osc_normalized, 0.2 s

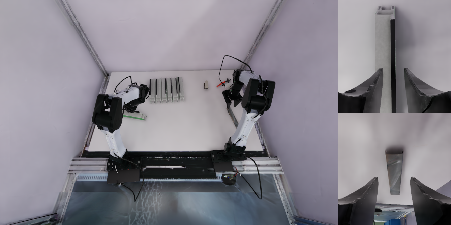R 327 -413 53, -8 0 -100, 15 -99 -1, 46. L 347 298 79, 20 76 -62, 96 -27 -2, 27. Camera -145 29 852, 49 -1 -87, -7 -100 -3

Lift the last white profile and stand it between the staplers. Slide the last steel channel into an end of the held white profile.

[0.009, -0.002, -0.117, 0.000, 0.000, 0.000, -0.02, 0.018, -0.002, -0.078, -0.016, -0.035, 0.011, 0.40]
